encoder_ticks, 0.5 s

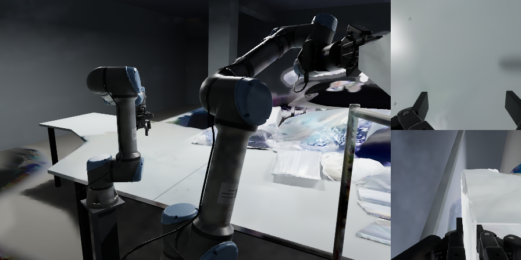R joints -95 -105 -48 -230 30 -72, 262 -701 711, -54 -82 19, -13 -14 -98, 14. L joints -38 -91 -108 -71 90 135, 397 606 191, 0 0 -100, -99 -10 0, 88. Camera -476 -927 674, 64 73 -24, 75 -66 0
964,858,1501,-568,2386,1224,14,1619,1014,815,1244,3070,3588,88

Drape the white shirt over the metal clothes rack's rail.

975,901,1412,-474,2391,1185,0,1619,1014,815,1244,3070,3588,88
